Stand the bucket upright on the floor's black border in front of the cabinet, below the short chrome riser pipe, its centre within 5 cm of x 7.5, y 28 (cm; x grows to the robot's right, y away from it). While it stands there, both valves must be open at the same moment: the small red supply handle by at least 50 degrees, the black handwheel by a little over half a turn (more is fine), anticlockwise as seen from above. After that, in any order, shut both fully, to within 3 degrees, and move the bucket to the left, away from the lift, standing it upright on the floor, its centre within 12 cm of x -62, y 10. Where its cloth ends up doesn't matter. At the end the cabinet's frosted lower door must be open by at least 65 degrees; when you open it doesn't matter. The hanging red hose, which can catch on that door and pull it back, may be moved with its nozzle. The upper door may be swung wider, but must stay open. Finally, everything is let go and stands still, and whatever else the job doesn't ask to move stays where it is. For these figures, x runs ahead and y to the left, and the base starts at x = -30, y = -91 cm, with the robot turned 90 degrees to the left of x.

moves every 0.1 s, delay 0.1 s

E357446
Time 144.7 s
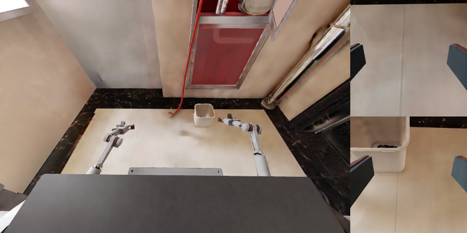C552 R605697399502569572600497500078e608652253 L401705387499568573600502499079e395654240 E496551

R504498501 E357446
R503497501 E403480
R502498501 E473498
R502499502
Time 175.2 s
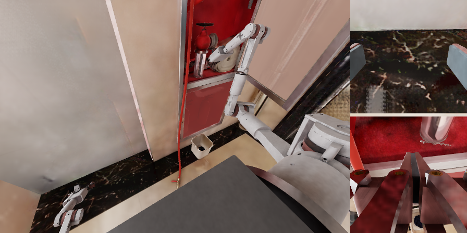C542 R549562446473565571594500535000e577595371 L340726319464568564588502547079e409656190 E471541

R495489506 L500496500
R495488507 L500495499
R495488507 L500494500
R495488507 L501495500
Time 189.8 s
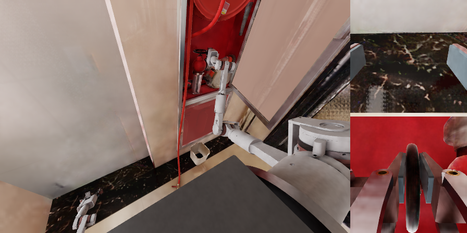C541 R559546491500501600500600499014e563615356 L340758318463568564588502548079e414653208 E471541

R506499505500489500490
R506500506500489500490
R506500506500489500490
R505499506500487500490
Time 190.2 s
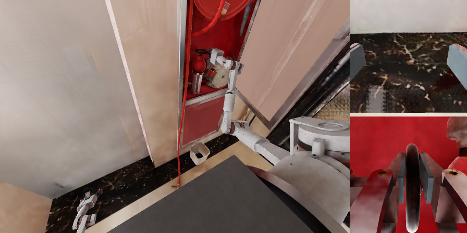C541 R560546494480501598500600500014e578614359 L340758318463568564588502548079e414653208 E471541

R505500508500486500490
R506500509500485500490
R504499508500483500490
R503499508500485500490
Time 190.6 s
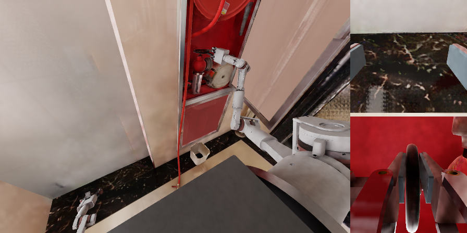C541 R560546496460500591500600500014e588610362 L340758318463568564588502548079e414653208 E471541

R503497507500488500490
R502498506500490500490
R502499504500495500490
R502498503500495501490
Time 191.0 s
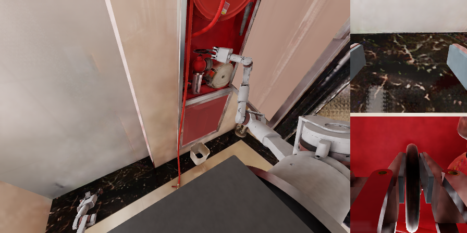C541 R560546499444500583500600500014e594602366 L340758318463568564588502548079e414653208 E471541

R500499504500492501490e510483506
R501498505500492500490e510479508
R501499505500492500490
R501498503500495500490
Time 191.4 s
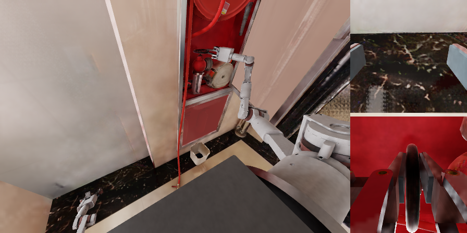C541 R560546500435500576500600500014e596597368 L340758318463568564588502548079e414653208 E471541

R502497501
hold
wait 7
R501499501500501500516
R500499501500501500516
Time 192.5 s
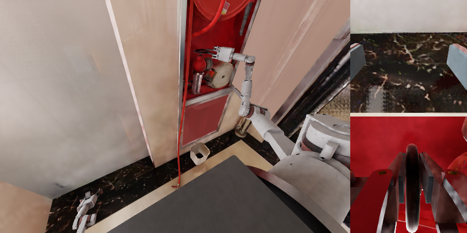C541 R560546501432500574500600500014e597594370 L340758318463568564588502548079e414653208 E471541

R501499501500500500513
hold
hold
hold
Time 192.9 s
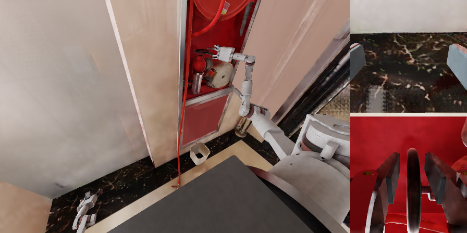C541 R561546501433500574500600499027e597594369 L340758318463568564588502548079e414653208 E471541

hold
R501500498500504500500
R501499496500509500500
R500499495500509500500
R499502496500509499500
R500501494500513500500
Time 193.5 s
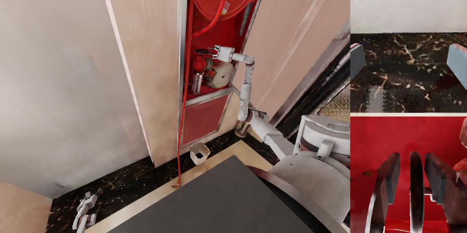C541 R563545500443500582499600499027e596601366 L340758318463568564588502548079e414653208 E471541

R499501491500516500500
R496501490500517499500
R496501490500517499500
R496500490501517499500
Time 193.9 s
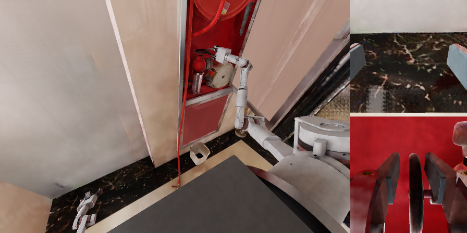C541 R563546497465501594499600499027e591610362 L340758318463568564588502548079e414653208 E471541

R496499490501518499500
R494500491500518499500
R493499492500517500500
R493499492500517500500
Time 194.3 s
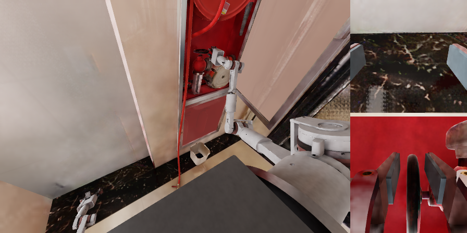C541 R563546493493500600500600500027e577615359 L340758318463568564588502548079e414653208 E471541

R492498492500517500500
R491498492500517500500
R490499492500517500500
R489498493500517500500
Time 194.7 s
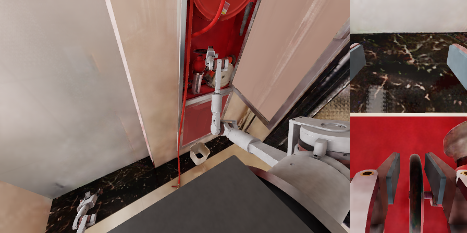C541 R561545490521500598500600500027e557613356 L340758318463568564588502548079e414653208 E471541

R489498494500517499500
R489499496500517499500e473479502
R489499496500518500500
R490498496500518499500
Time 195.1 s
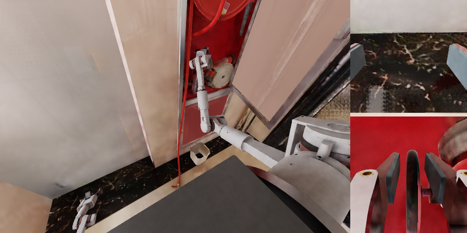C541 R557546487550500587499600500027e542604356 L340758318463568564588502548079e414652209 E471541

R489497497499517499500
R492499500499509500472
R495497501500501499472
R500500500500500500483
